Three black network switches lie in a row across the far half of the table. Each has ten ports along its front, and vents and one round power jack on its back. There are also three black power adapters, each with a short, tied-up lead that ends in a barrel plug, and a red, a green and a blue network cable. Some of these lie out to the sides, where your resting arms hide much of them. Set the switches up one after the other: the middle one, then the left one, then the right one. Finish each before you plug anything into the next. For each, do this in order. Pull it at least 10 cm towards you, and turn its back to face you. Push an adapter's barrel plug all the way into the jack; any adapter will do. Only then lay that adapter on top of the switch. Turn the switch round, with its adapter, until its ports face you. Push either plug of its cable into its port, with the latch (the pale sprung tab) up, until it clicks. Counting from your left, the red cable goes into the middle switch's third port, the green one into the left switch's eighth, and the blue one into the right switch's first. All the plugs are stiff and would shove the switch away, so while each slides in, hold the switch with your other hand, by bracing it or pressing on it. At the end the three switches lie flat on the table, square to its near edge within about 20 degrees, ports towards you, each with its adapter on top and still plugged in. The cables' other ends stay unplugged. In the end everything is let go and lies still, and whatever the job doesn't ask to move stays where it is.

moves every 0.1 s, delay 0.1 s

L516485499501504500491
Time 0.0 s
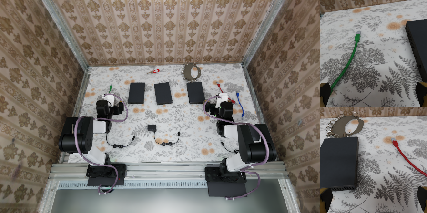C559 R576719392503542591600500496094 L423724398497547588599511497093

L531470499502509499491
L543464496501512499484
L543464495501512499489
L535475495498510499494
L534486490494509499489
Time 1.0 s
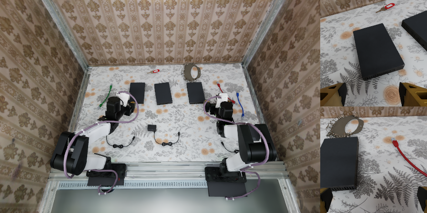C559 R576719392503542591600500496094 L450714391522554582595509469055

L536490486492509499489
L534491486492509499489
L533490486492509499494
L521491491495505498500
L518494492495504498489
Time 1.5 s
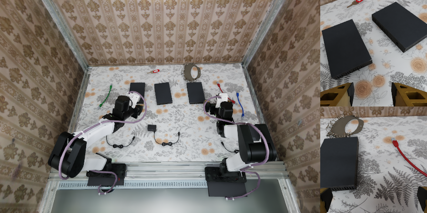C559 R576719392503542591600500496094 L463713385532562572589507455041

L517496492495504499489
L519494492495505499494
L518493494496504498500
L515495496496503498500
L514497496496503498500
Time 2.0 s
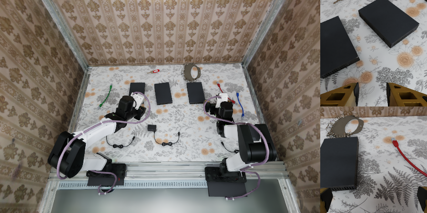C559 R576719392503542591600500496094 L469714381535566567587505450030

L513497497496503499500
L514496497496503498500
L514495497496503498500
L512495498497503498500
L510495499498502498500
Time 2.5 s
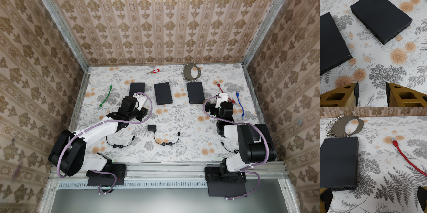C559 R576719392503542591600500496094 L471715379536568563585504448030

L508494500498501498500
L508494501
L507493501
L507493502
L506494501
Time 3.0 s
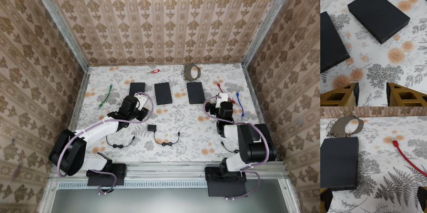C559 R576719392503542591600500496094 L472714379536569562585503447030

L504497500
hold
hold
hold
hold
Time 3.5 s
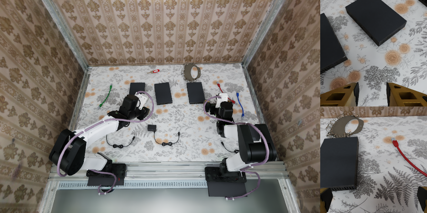C559 R576719392503542591600500496094 L474713379538569561585501447030

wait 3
L507500511496502503500
L515500521490503507500
L519504527485504511500
L516511523482504514500
L510522514479505517500
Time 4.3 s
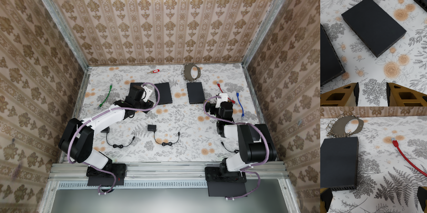C559 R576719392503542591600500496094 L480711389536575555584500446030

L507530508476506519500
L506532505474506519500
L505532503474507519500
L500534496474506519500
L495536488475506518500
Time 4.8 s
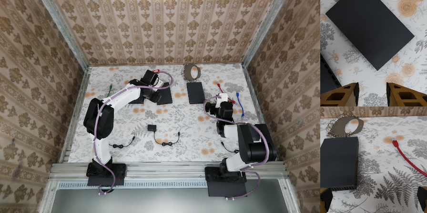C559 R576719392503542591600500496094 L489717401523591535581501442030

L490535481477505517500
L488527480482505513500
L489522481487504510500
L490519485490503507500
L492518488492503506500
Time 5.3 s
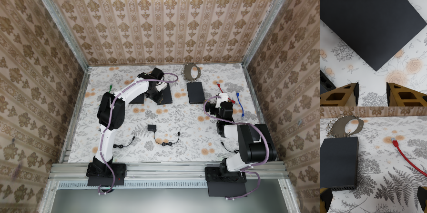C559 R576719392503542591600500496094 L489726400512598518579501439030

L494519491493503505500
L494519491494503504500
L495518492495502504500
L495517493495502504500
L495516493495502504500
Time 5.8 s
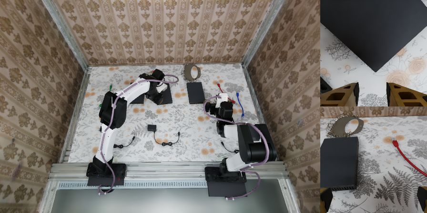C559 R576719392503542591600500496094 L489729400511598514579500439030

L494515492495502504500
L495511493496502503500
L495508494497502503500
L495508494497502503500
L495508494497502503500
L496508494497502502500
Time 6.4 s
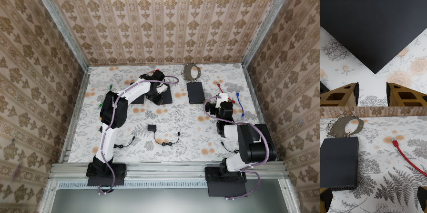C559 R576719392503542591600500496094 L489731399510599513579500439030

L496507494497502502500
L496506495497501502500
L496505495497501502500
L496504496
L498502497
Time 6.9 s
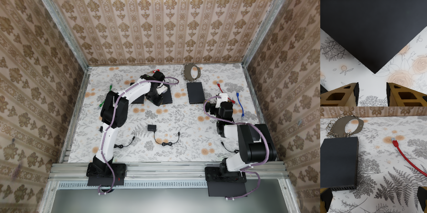C559 R576719392503542591600500496094 L488733398508599511578500437030

hold
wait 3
L500505501
L501510502
L501512501
L501514502
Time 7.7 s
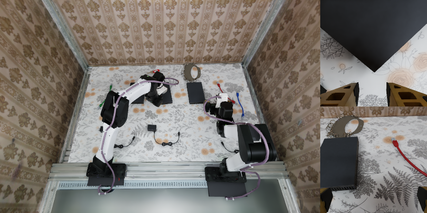C559 R576719392503542591600500496094 L488734398507599509577500437030

L502513503
L504512506502499498500
L504509507503499498500
L504509507503499498500
L504510507503499498500
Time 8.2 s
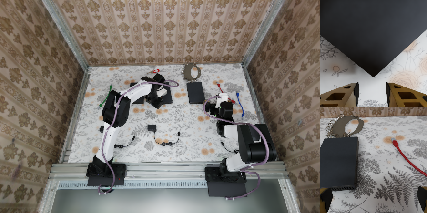C559 R576719392503542591600500496094 L487738397506600507577500437030

L504509506503499498500
L503508506502499498500
L503505506502499498500
L504503506503499498500
L504502506503499498500
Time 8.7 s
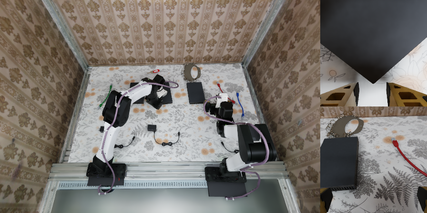C559 R576719392503542591600500496094 L487740397506600507577500437030

L503502506503499498500
L503501505
L502500503
L501500502
hold
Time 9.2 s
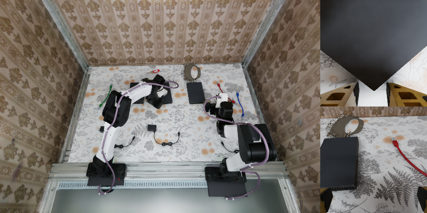C559 R576719392503542591600500496094 L488740398508599510577500437030

hold
hold
hold
L504495502
L508490505501498500500
L514489505501495500500
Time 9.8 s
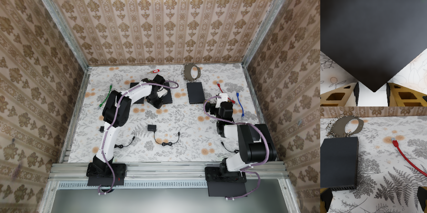C559 R576719392503542591600500496094 L489741399508599510578500437030

L518489503501492500500
L523492500501489500500
L526494500501486500500
L531495503502483499500
L534494506503480498500
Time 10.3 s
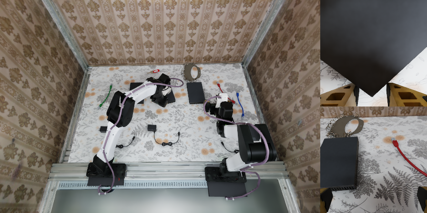C559 R576719392503542591600500496094 L497739400510599512584498446030

L534493511506479497500
L533492515509478495500
L528491518510479495500
L525490520512480494500
L520490520511484495500
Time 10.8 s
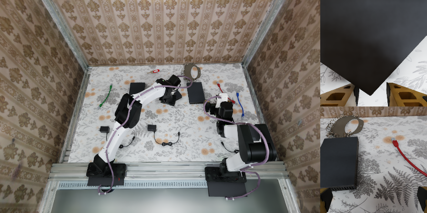C559 R576719392503542591600500496094 L510739401512597519594495467030

L515490517510488497500
L509488515508492498500
L506487513507495499500
L503477511506497499500
L503468510507499499500
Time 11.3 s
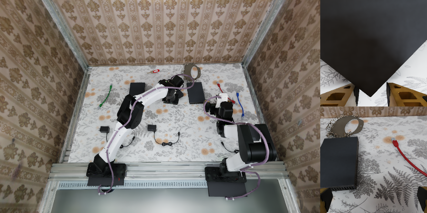C559 R576719392503542591600500496094 L513739403513596523597493477030

L500465507505500501500
L497466503502501502500
L497470503502501502500
L495480501501501503500
L494489499500501504500
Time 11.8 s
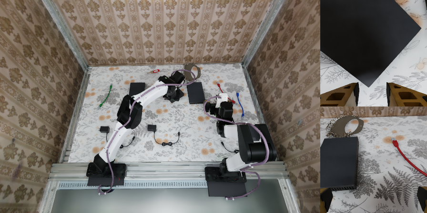C559 R576719392503542591600500496094 L515731405515595526597491478030

L494490500501501503500
L496491502502501503500
L497492502502501502500
L497491503
L497493503
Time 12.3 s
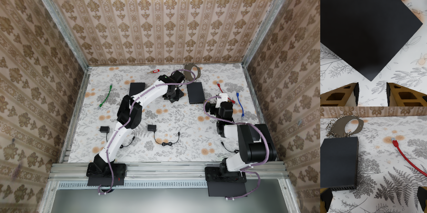C559 R576719392503542591600500496094 L514730404513596524597492478030

L498495503
L499496502
L500496502
L500498501
L500498501
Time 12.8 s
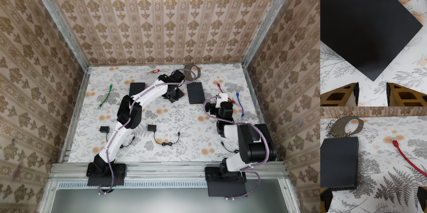C559 R576719392503542591600500496094 L514729404512596526597494477030

L501498500
L501498500
L501498500
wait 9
R491497512500500502493 L493497496
R482493523499499504493 L486495493500499500500
R476490534499499505500 L480494489
R482491526499501504500 L488491495
R482498524497502505492 L487489498502499498500
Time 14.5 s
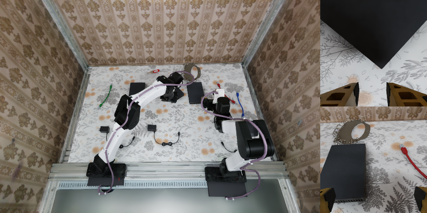C559 R571716399499541591600502500087 L509730400509597523597496477030

R480504524494502506492 L483490499
R475504529494502507500 L477494495
R471503531494502507493 L474493493
R471504530493502507493 L475491494502500498500
R473507528492502507500 L478490494
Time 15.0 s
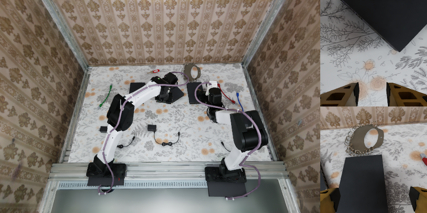C559 R561715410495544590600509502075 L501727397508597522598497478030

R473508528491502507492 L478491494502501498500
R473509528491502507492 L477493492501501498500
R473509526491502506495 L478495491
R472510526490502506492 L477495491500500499500
R471510526490502507492 L477494491
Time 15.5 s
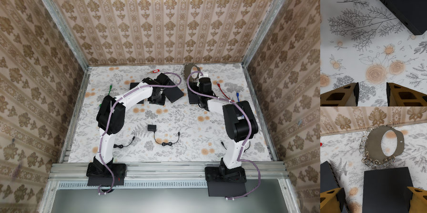C559 R549716423489549586598517502064 L491723393507597523598498479030

R472510526490502506500 L478495490
R471512525490501506492 L476495489
R469513525490501506492 L476495489500501498500
R470513523490500506500 L478496490
R468513523489499507492 L478496489499501498500
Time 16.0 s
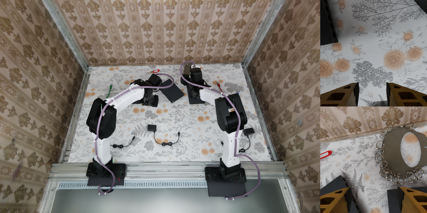C559 R538716436485554583597524501051 L481720389505597523598499480030

R467513523489499507493 L477497487
R468513522489499507500 L478498487
R465516520488498507492 L477498485498501498500
R464519520487497507492 L476498485
R467519517488497507500 L478499485498501498500
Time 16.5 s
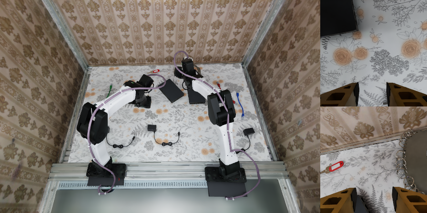C559 R527715449481557580595532500038 L471717385505597523598500481030

R468523513487497506494 L476499483497501499500
R471526509486498505494 L476500482497502499500
R473526507487498505500 L478501482496502499500
R481533497487498502500 L481502482496502499500
R489537489487498501500 L485504484496502499500
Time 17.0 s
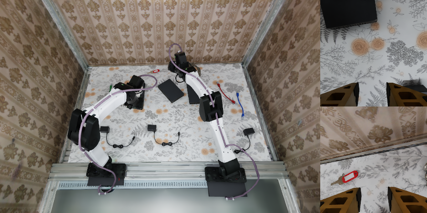C559 R517717460475560576592538500031 L462714382504597525598500482030

R493537487488499500500 L488506484495502499500
R494531489490499500500 L489506485495502499500
R493528491492499500500 L491506486495501499500
R493526493493499500500 L492506486495501499500
R492522494494499501500 L492506486495501498500
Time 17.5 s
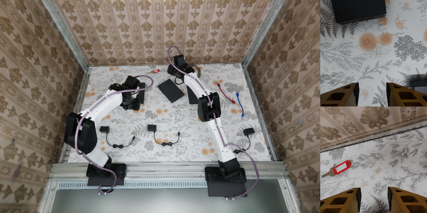C559 R517725457476567570593537496031 L457713380504597525598501482030

R492520494494499501500 L492506486495501498500
R492519494495499501500 L493506486495501498500
R492516494495499501500 L496507487496502499500
R492514494496499501500 L498508488496502499500
R492515494496499501500 L499508489496502499500
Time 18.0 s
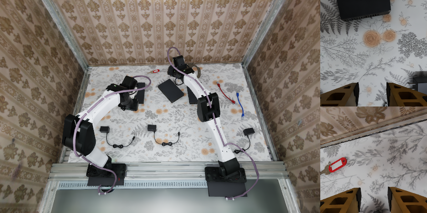C559 R517727457476569569593536496031 L455712379503597524598501482030

R492514495496499501500 L499508490496501498500
R492514494496499501500 L499507491496501498500
R492514494496499501500 L499506492497501498500
R493512495496499501500 L500503496
R495509496 L501501498
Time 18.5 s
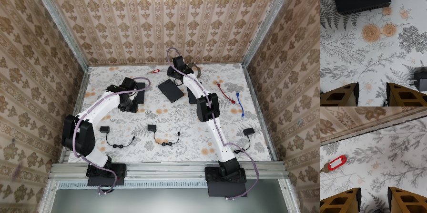C559 R515729456476570567593537495031 L455714376504598521598500481030

R498505498
hold
R501496501
R501496502
R501496502
R501496502
